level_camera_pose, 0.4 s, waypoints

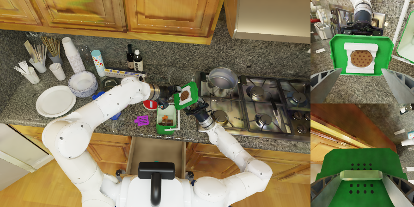R 191 861 615, -63 -57 53, -65 76 5, 64. L 118 802 585, 72 60 35, -65 76 3, 71. Camera 1113, 1 83 55, 100 -1 0
R548715404437443553435576505064 L530701396572560535435576503071

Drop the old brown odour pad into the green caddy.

R548715404437443553435576505023 L542710403572560535434575506072
